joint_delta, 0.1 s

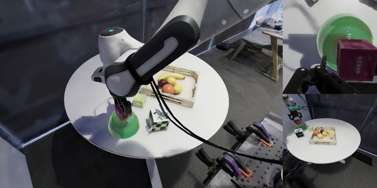R joints 27 40 0 -97 1 138 -59, 605 301 114, 0 0 -100, -100 8 0, 80. Camera 220 492 630, 56 -44 -71, -61 -79 0

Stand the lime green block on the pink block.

R500501500503500498498500
